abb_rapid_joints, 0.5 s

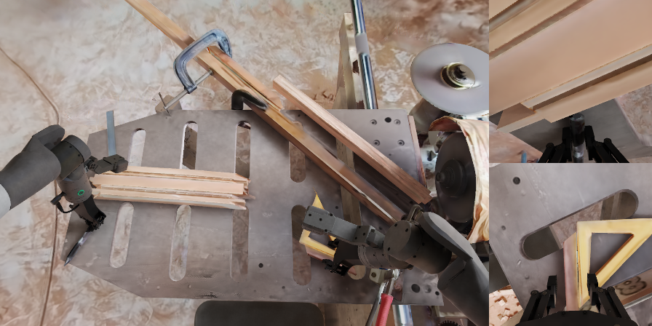R joints 11 59 -34 -129 9 67 48, 284 -156 75, 14 33 -93, 92 -39 0, 35. L joints -97 48 138 -75 -87 66 -18, 362 413 13, -25 14 -96, -47 -88 0, 15. Camera 140 -3 863, 42 4 -91, 2 -100 -4
T_ROB_R: MoveAbsJ [11.0,59.5,-34.1,-129.3,9.2,66.7,48.3], vmax, fine, tool0;
T_ROB_R: g_MoveTo 34.6;
T_ROB_L: MoveAbsJ [-97.4,47.8,138.3,-75.3,-87.4,66.4,-17.8], vmax, fine, tool0;
T_ROB_L: g_MoveTo 15.1;

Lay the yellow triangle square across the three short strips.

T_ROB_R: MoveAbsJ [11.1,59.5,-34.1,-129.4,9.2,66.8,48.4], vmax, fine, tool0;
T_ROB_R: g_MoveTo 34.5;
T_ROB_L: MoveAbsJ [-102.0,48.9,139.3,-78.6,-87.7,68.2,-18.2], vmax, fine, tool0;
T_ROB_L: g_MoveTo 0.0;
